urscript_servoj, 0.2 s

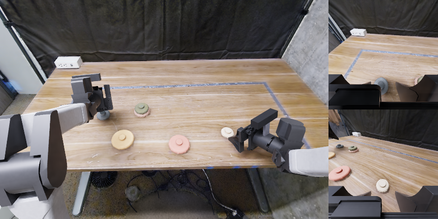R joints -13 99 34 37 -37 -21, 402 -252 43, 82 43 -38, 48 -88 3, 74. L joints 6 118 79 9 0 0, 556 311 85, 86 10 -51, 11 -99 0, 74. Camera 15 49 626, 68 -2 -73, -4 -100 -1
servoj([-0.2295, 1.7364, 0.5960, 0.6380, -0.6542, -0.3604]) # right
rq_move(0) # right
servoj([0.1110, 2.0574, 1.3716, 0.1549, 0.0003, -0.0043]) # left
rq_move(0) # left

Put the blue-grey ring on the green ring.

servoj([0.1234, 2.0774, 1.3515, 0.1649, 0.0031, -0.0016]) # left
